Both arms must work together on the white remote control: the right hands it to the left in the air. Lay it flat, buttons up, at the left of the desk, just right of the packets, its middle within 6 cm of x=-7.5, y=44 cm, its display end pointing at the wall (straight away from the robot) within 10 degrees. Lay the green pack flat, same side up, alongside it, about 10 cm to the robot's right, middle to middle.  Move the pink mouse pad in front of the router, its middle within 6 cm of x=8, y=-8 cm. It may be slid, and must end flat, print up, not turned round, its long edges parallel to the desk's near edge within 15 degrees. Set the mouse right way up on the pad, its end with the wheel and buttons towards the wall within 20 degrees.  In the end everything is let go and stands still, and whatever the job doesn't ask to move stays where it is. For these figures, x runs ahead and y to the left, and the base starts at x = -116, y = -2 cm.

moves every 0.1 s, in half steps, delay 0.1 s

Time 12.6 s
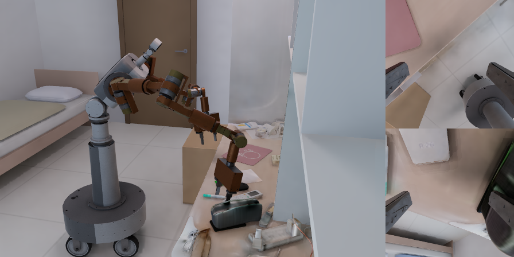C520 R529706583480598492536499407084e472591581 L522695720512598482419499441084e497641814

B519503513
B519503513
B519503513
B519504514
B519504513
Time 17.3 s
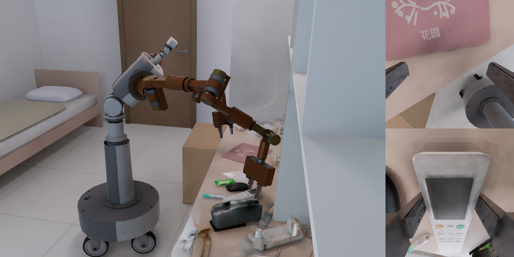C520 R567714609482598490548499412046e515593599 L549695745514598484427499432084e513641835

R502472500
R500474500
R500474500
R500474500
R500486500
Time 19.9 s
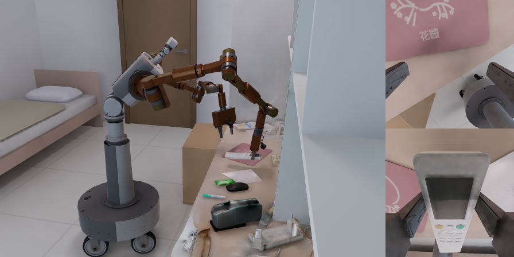C520 R579702686489599509467505406046e537576638 L549695745514598484427499432084e513641835

R478504602501534506490e519488572
R475506592501532506490e515488570
R473506584501530506490e511490565
R474506574499528506490e510492559
R475506564500524504490e507494551
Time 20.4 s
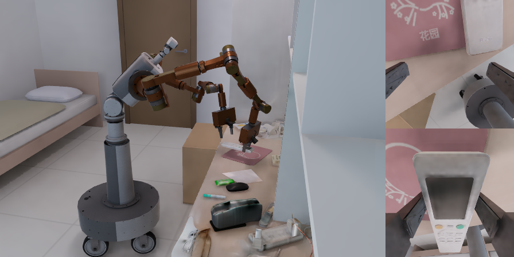C520 R572703712487598514438503421046e542573657 L549695745514598484427499432084e513641835

R478506554500520504490e506496543
R482506542500516504490e504498537
R487504529500512502490e501498526
R492502515500508502490e501500514
R497502506e501502506
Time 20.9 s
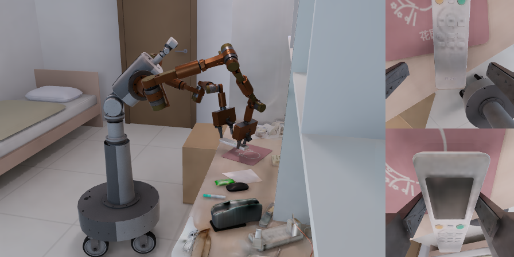C520 R567704723486598516426501432046e543571666 L549695745514598484427499432084e513641835

hold
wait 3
R502488500
R502476502
R502472502
R502472500e495500471
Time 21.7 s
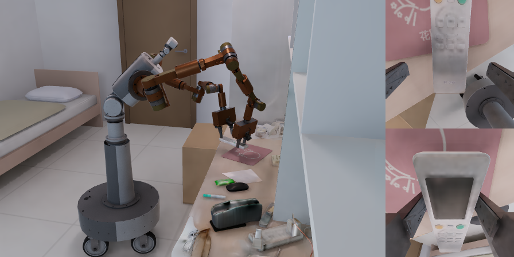C520 R567702724486598516426500433046e542570666 L549695745514598484427499432084e513641835

R502472500e497502468
R502472502
R500478500
R502490500
hold
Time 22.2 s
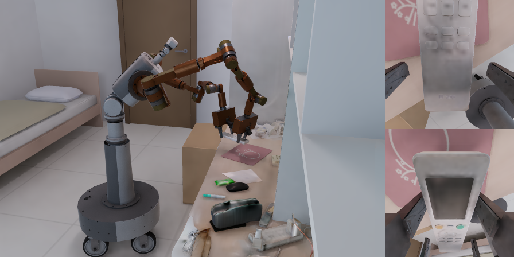C520 R568695724486598516426501433046e541568663 L549695745514598484427499432084e513641835

hold
hold
L500500500500500500492
L500500500500500500492
L498500500500500500485
L500500500500500500485
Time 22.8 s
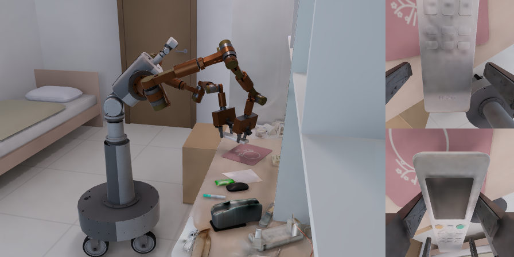C520 R568695724486598516426500433046e541568663 L549695745514598484427499432073e513641835

L500500500500500500485
L500500500500500500485
L500500500500500500485
L500500500500500500485
L498500500500500500485
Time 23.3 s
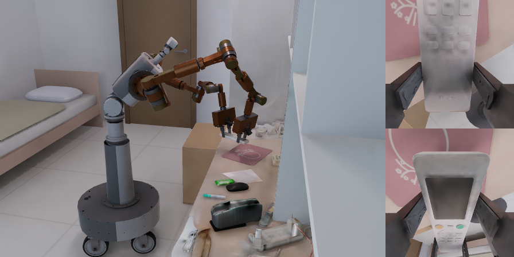C520 R568695724486598516426500432046e541568663 L549695745514598484427499432046e513641835

L500500500500500500485
L500500500500500500492
L500500500500500500492
L500500500500500500492
hold
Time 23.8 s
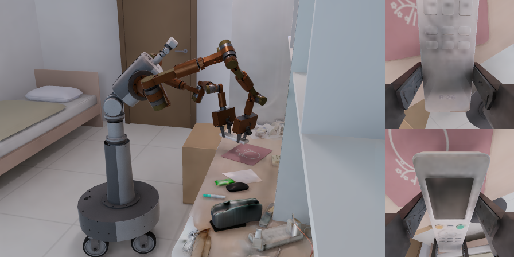C520 R568695724486598516426500432046e541568663 L549695745514598484427499432046e513641835

hold
hold
R498500500500500500521
R500500500500500500521
R500500500500498500507
hold
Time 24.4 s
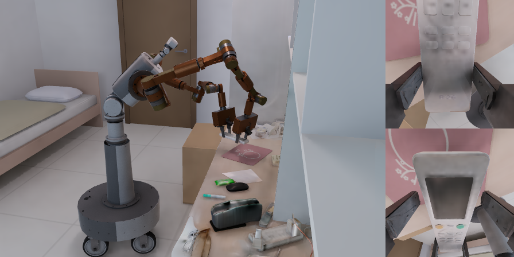C520 R568695724486598516426500433066e541568663 L549695745514598484427499432046e513641835

hold
hold
R500488500500500500518
R500476500500500500518
R500472502
R500472500
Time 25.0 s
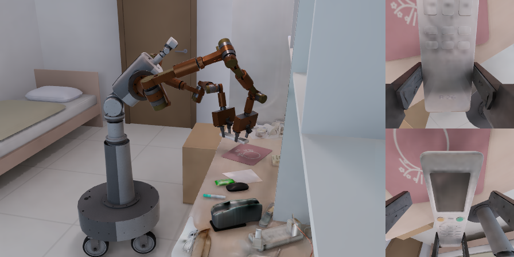C520 R568692724486598516426500433084e540566662 L549695745514598484427499432046e513641835

R500472500e494496481
R500478500e498502480
R502492500
hold
hold
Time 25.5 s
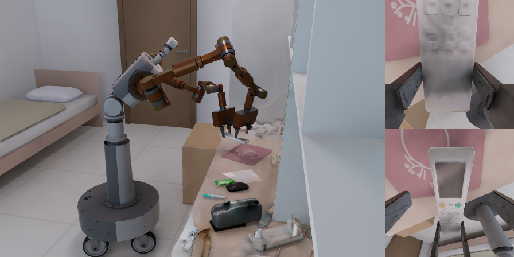C520 R568687725486598516426501433084e539565659 L549695745514598484427499432046e513641835

hold
L508510523502492500490e503516514
L530530583502472502490e510556559
L551550652500450504490e511598610
L560558699500436502490e500616637
L553552698500436498490e487604631
L532534640500456498490e485566589
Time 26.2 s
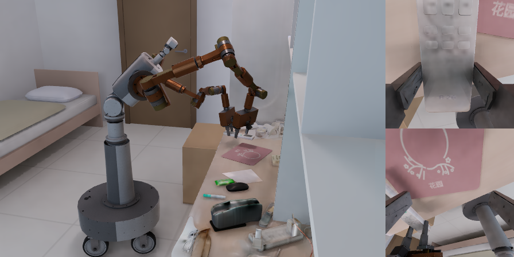C520 R567687724486598516426501433084e538565659 L559705778518598491459499409046e515659855

L512516560502484500490e492526535
L501504508
hold
hold
hold
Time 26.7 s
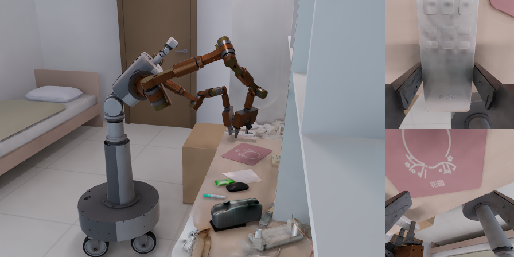C520 R568687726486598516426501432084e539565660 L562708793519598495472500404046e512667866

hold
R500502502500496498500e500502500
R507504511500486496500e506512503
R514510522501474492500e513526507
R523516531499462488500e519538510
R532518538500454484500e523550512
R542520543500450482500e525558513
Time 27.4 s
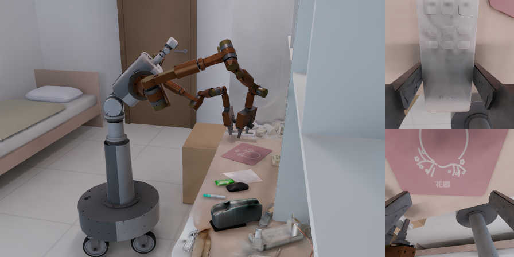C520 R572689731490599513444506417084e542571662 L562708792519598495472500404046e512667866

R552518544498450480500e525564515
R562518541498452478500e523568514
R571516536497454476500e521570512
R574514526495460475500e519570512
R575512518492466479500e515566512
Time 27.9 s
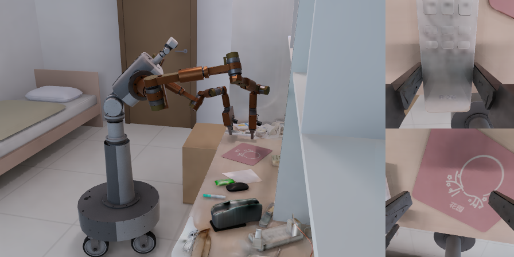C520 R588693742507599510489510401084e548588665 L562708792519598495472500404046e512667866

R571510510490472481500e513562513
R562508501492478483500e509554509
R553508496491484487500e506544505
R541506492493490489500e503534506
R523504496497494494500e502518500
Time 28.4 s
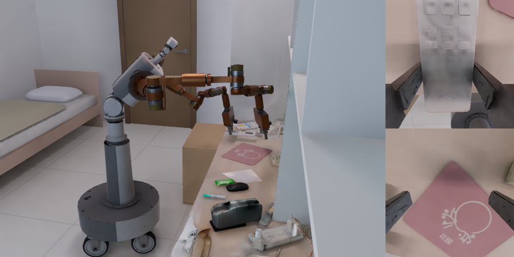C520 R606695742521598504511502401084e551602668 L562708792519598495472500404046e512667866

R508502499e500508502
hold
hold
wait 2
R500504500 L500512500
R500506500 L500524500
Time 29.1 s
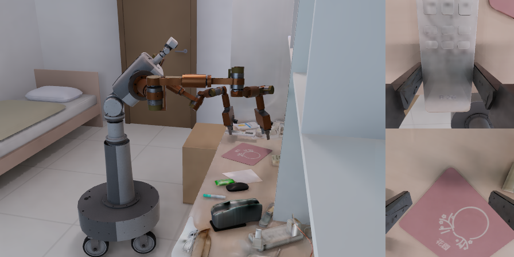C520 R607695742522597504513501401084e551605668 L562708792520598495472500404046e512668866

R500508500 L500528500
R500508498 L500528500
R500508498 L500528500
R500504500 L500516500
L498512500
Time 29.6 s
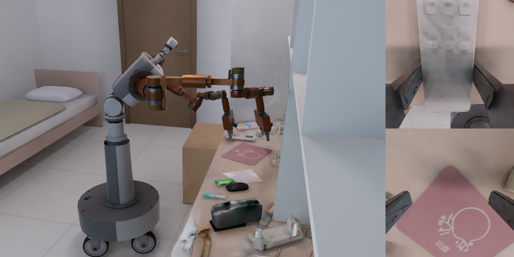C520 R607697742522597503513500401084e551606668 L562715792519598494472500404046e510670867

L500514500
L500510500500500500527
L500502500500500500527
L500500500500500500511
hold
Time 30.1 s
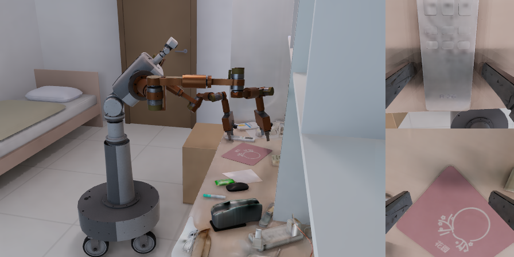C520 R607697742522597503513500401084e551606668 L562717792520598494472500404072e510671867

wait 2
L500492500
L500482500
L500480500
L500484500
L500486498
L500486498
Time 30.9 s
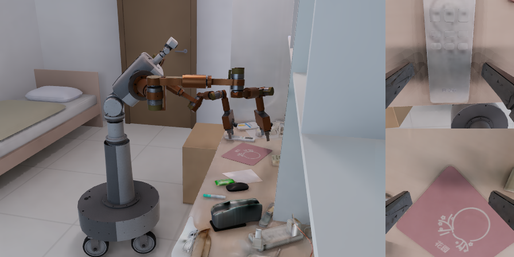C520 R607697742522597503513500401084e551606668 L562714792520598494472500404072e511670867

L500488500
L500490500
L500490500
L500490500
L500492500
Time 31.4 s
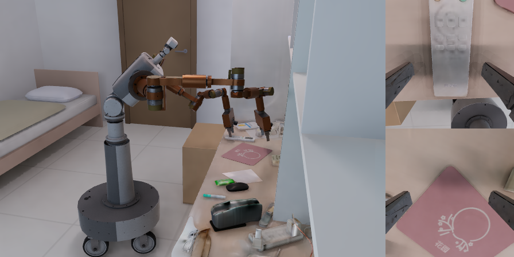C520 R607697742522597503513500401084e551606668 L562711792520598494472500404072e512669867

L500492498
L500494498
L500494500
L500494500
L500494500
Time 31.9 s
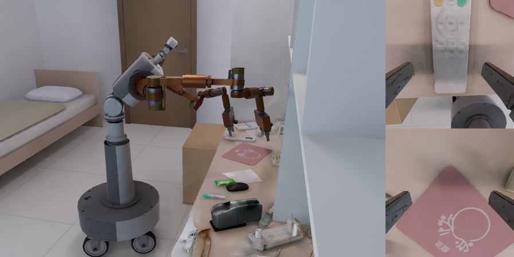C520 R607697742522597503513500401084e551606668 L562709792520598494472500404072e512668866

L498496500
L500496500
L500494498
L500494500
L500496500
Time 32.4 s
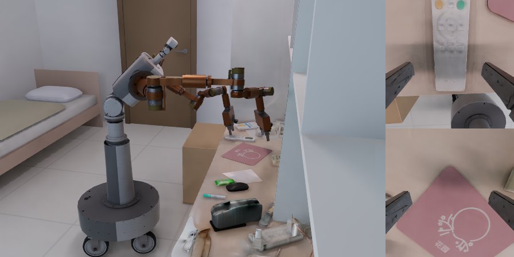C520 R607697742522597503513500401084e551606668 L562708792520598494472500404072e512667866

L500496500
L500496500
L500496500
L500496500
hold
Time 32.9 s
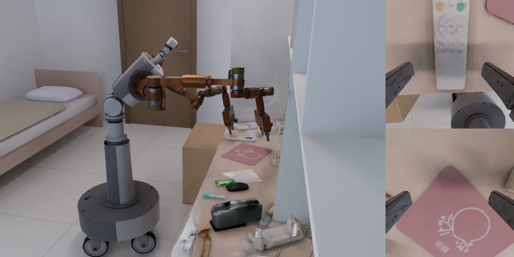C520 R607697742522597503513500401084e551606668 L562707792520598494472500404072e513667866

hold
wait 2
L498500502504504496500e498502500
L497498514516514486500e498504502
L493494527529526473500e495508506
L484486535540534464500e493512505
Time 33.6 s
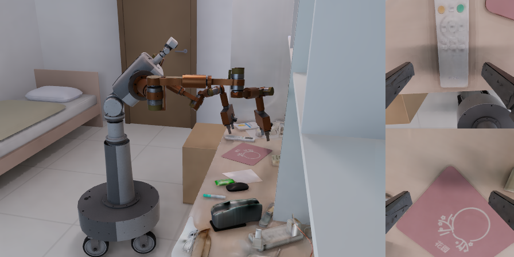C520 R607697742522597503513500401084e551606668 L562705794528596500465510407072e512667866

L476476536547542457500e491514505
L465466530551546453500e489516507
L449458523551546453500e489516505
L438452516547544455500e489516505
L428454513540542460500e487518507
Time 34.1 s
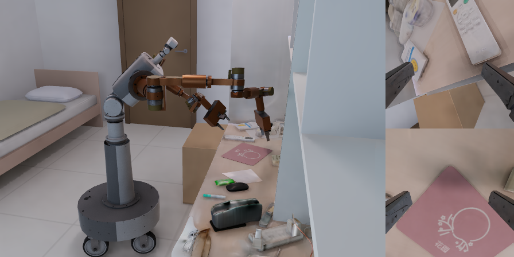C520 R607697742522597503513500401084e551606668 L552696801569570520450566444072e510670867

L425460510532536465500e487518507
L430468511525528472500e489514505
L445476510518522482500e492510503
L467486507509512491500e496506504
L490496503502504496500e498502500
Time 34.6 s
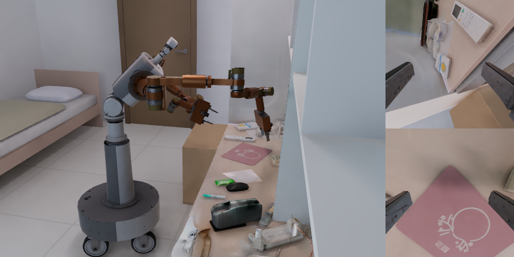C520 R607697742522597503513500401084e551606668 L535687804589544512459588476072e508674868

hold
hold
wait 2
L500504502e498504502
L499512506500498498500e489514509
L499524514499498494500e480528518
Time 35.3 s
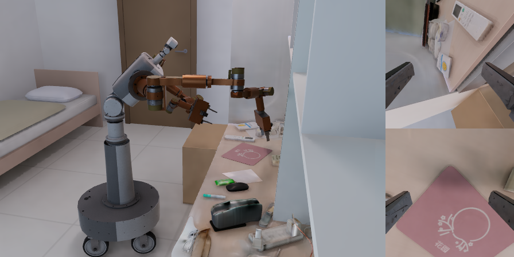C520 R607697742522597503513500401084e551606668 L534687805590543512461589477072e506676869

L498536522499496492500e469542529
L495546530501496492500e458552536
L486554535503498490500e447558545
L477558542503498486500e438562550
L469558545506498485500e430562555
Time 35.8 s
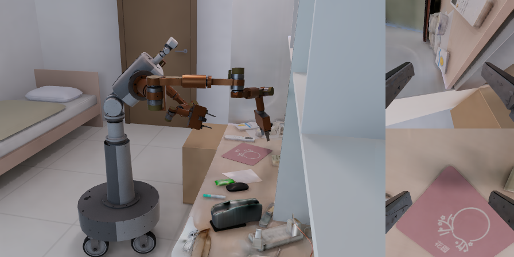C520 R607697742522597503513500401084e551606668 L533696811592536514468592476072e498686877

L459558548508500483500e421560558
L449556547510504483500e415554563
L439550546512506483500e411548565
L429544541514508483500e411540563
L424538536514512483500e413532561
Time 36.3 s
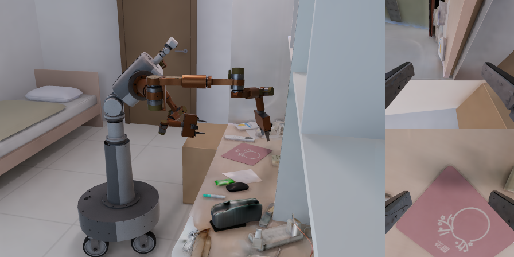C520 R607697742522597503513500401084e551606668 L519711824598516514486598485072e475702894

L420532532514514485500e418524558
L421524526511512487500e424518550
L427518521509512489500e433512543
L438514516509512491500e446506537
L453510511507508495500e461504526
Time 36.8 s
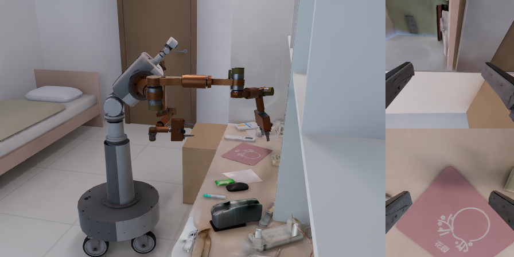C520 R607697742522597503513500401084e551606668 L499717831600502503498600496072e455707907

L471504505504504496500e476502514
L490502501e491500505
hold
hold
hold
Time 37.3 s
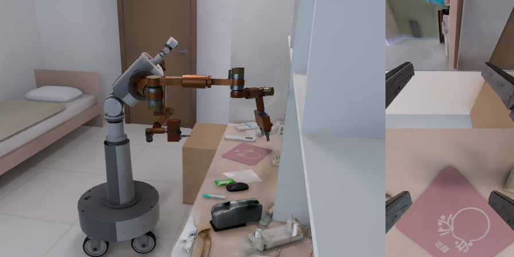C520 R607697742522597503513500401084e551606668 L494718832600500500500600499072e450708910

hold
R508510501500498500492
R514520501500496500492
R514524503500498500485
R514524503500498500485
R512524503500496500494
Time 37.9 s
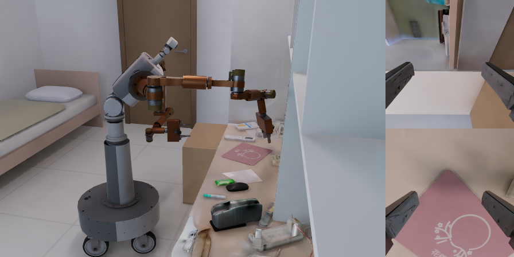C520 R610701741522597503515500401066e551609669 L494718832600500500500600499072e450708910

R512524503
R514524503500496500500
R512520503
R510520503
R512522503500496500500
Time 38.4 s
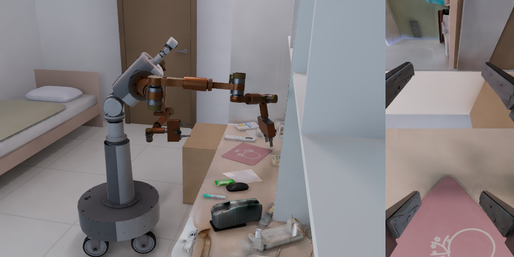C520 R613707742522597504517500402063e551612672 L494718832600500500500600499072e450708910

R514522503
R514522503
R514524503500496500500
R514524503
R512524503500498500500
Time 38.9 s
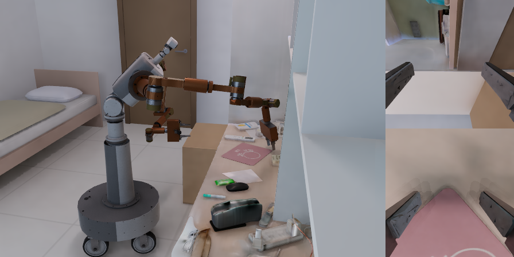C520 R618714742522597504521500402063e551617676 L494718832600500500500600499072e450708910

R510518503
R502514500
R496510500
R492506499
R490504499
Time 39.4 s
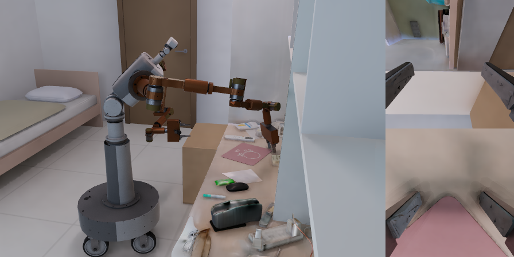C520 R618718743522597505522500402063e551620678 L494718832600500500500600499072e450708910

R488504499
R488502499
R488502497
R488502497
R484500498500498502500
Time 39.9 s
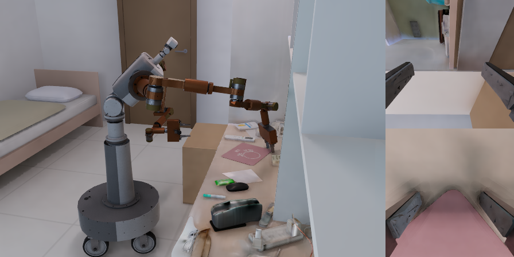C520 R616718744524597506523500403063e551620676 L494718832600500500500600499072e450708910

R480502498
R480502498
R480500498500498500500
R482500498
R480502498
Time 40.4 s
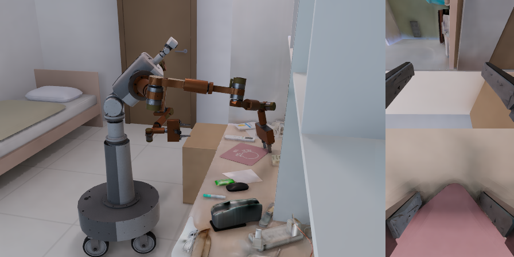C520 R612718743523597506525500403063e551619673 L494718832600499500501600499072e450708910

R480502498500498500500
R480502498
R482500496500498502500
R480502498
R482502498
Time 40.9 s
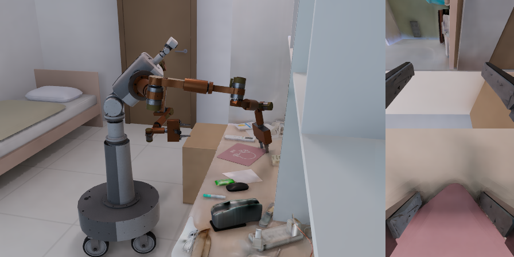C520 R607718743523597507527500404063e551617670 L494718832600499500501600499072e450708910

R482500496500498500500
R480500496
R482502496500498500500
R482502498
R480502498
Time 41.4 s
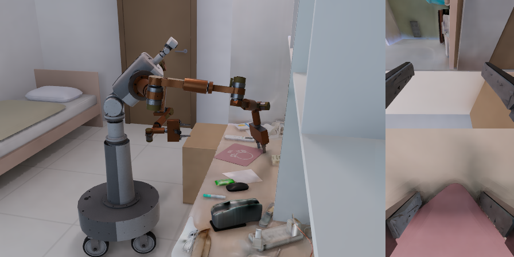C520 R603718743523597507529500404063e551616667 L494718832600499500501600499072e450708910

R482500496500498500500
R480502496
R480502496
R482500496500498502500
R488500499
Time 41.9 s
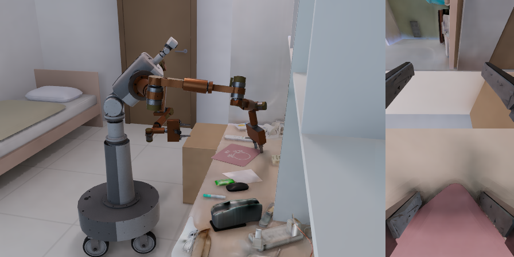C520 R599718742523597508531500405063e551615665 L494718832600499500501600499072e450708910

R490502497
R486502497
R486502497
R488502497500498500500
R488502497
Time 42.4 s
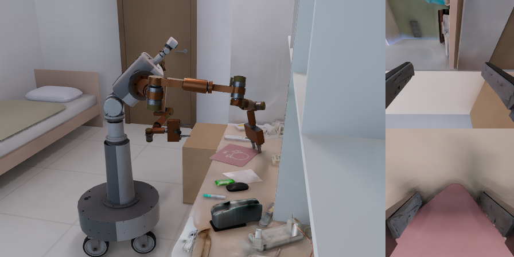C520 R596718742523597508532500405063e551615664 L494718832600499500501600499072e450708910

R488502497
R490502497
R492500497
R490502497
R490502497
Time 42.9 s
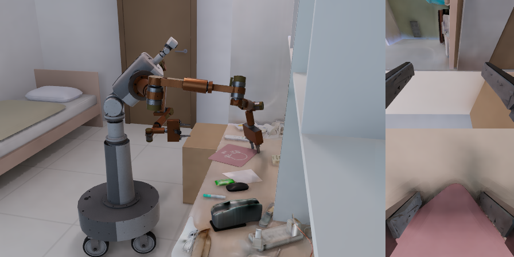C520 R593718742523597508533501406063e551614662 L494718832600499500501600499072e450708910

R492500499500498500500
R492502499
R494502497
R496502498
R494502499
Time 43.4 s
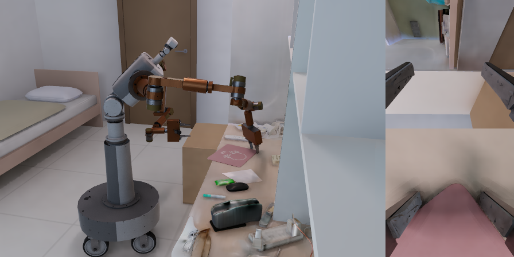C520 R592718741523597509534500406063e551614662 L494718832600499500501600499072e450708910

R492500499
R492502497
R494502497
R494502497
R492502497
